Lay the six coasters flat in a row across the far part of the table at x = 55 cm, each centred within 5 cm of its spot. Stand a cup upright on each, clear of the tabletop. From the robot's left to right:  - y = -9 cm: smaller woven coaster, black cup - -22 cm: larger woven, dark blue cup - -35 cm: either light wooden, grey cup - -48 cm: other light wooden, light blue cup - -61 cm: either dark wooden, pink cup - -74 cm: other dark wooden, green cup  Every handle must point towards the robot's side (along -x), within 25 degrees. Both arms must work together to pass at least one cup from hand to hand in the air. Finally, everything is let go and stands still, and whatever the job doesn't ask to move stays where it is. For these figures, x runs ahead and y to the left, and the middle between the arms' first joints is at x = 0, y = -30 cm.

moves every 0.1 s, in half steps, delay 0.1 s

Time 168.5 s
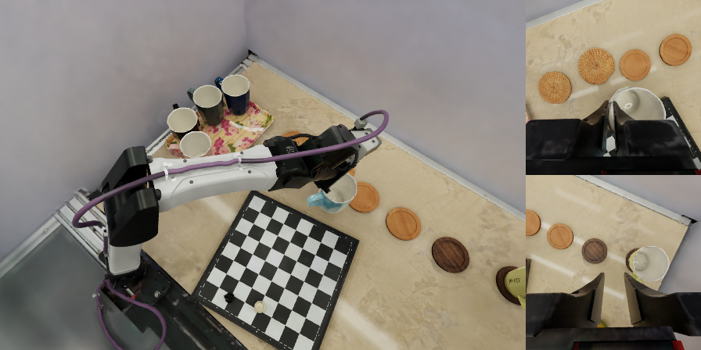C565 R630647265519569570597499474033 L540660325561570538552501415008

L496564496500506503493
L497556497500506503493
L499546496
R476502516 L500538497
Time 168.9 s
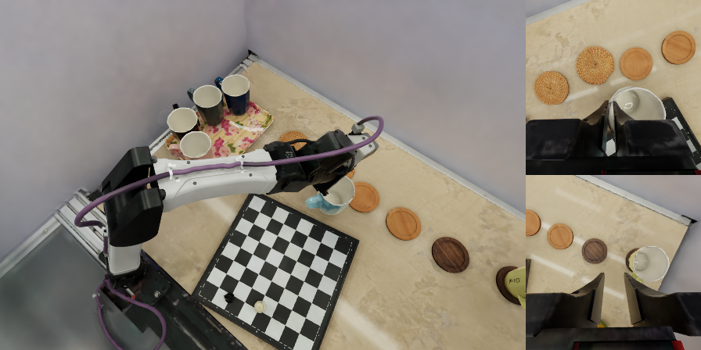C565 R630647265519569570597499474033 L540663324561570538551501414008

R449506532500504500500 L499540496499504504493
R444508535 L496542496499504507493
R427504535499510501500 L494540494499504507528
R432484532503514497500 L494536494499504507528
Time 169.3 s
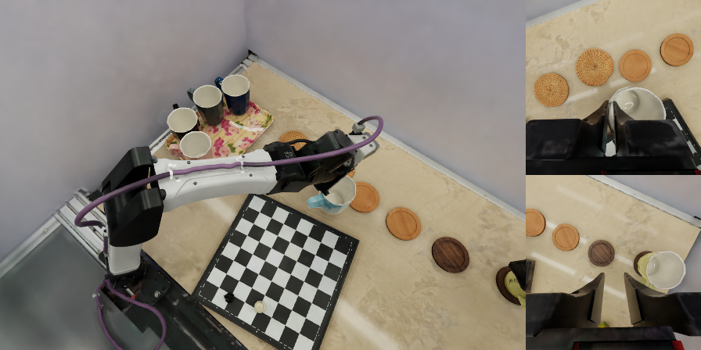C565 R622652272517571569597501476033 L540663324562569538551501414010

R431476531503518494500 L493532496499502507524
R451474522506516494500 L486538495497502511500
R451478525504516496500 L482542493497502514500
R449488523503518497500 L480544492496502516500
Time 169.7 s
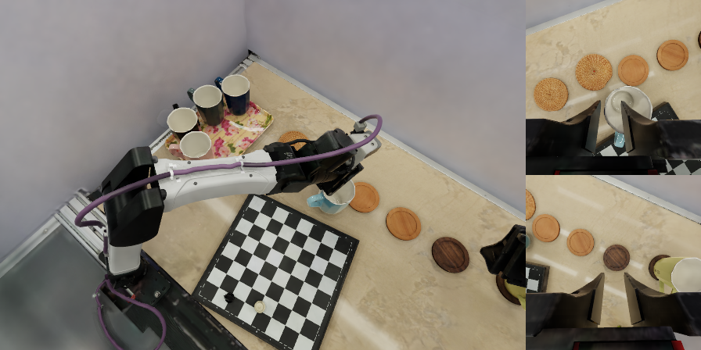C565 R611650278520569569596499473033 L542662325565566538551500414034

R437494528500518497500 L477544492496502516500
R445492522501514499500 L477546492496502516500
R447486523503514497500 L477544492496502516500
R449486520503518497500 L482540493496502513500
